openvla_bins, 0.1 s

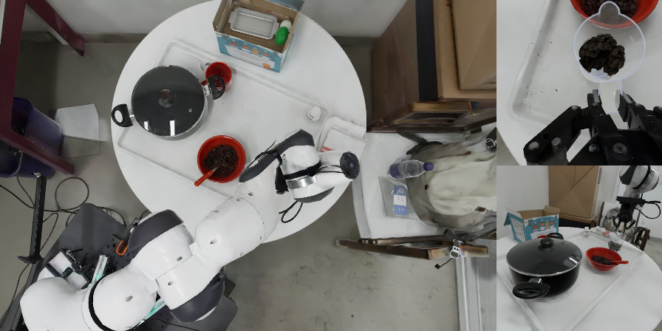R 105 23 1253, -42 7 90, 14 -98 14, 26. Camera 1358, 0 -15 -99

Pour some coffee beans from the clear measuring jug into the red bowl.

128 128 132 128 128 128 1
